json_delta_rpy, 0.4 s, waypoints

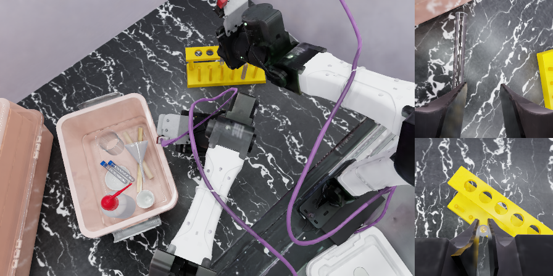R 449 -304 160, 85 -1 -52, -1 -100 -1, 10. L 355 -124 87, 72 25 -65, 59 -71 37, 42. Camera 152 6 776, 23 -20 -95, -66 -76 1

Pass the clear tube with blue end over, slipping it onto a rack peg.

{"right": {"position": {"x": 1.8, "y": -0.2, "z": -1.1}, "rotation": {"roll": -0.3, "pitch": -0.2, "yaw": 0.1}, "grip": 0.00}, "left": {"position": {"x": -11.2, "y": 9.2, "z": -14.9}, "rotation": {"roll": 4.7, "pitch": -1.4, "yaw": -0.1}, "grip": 0.47}}
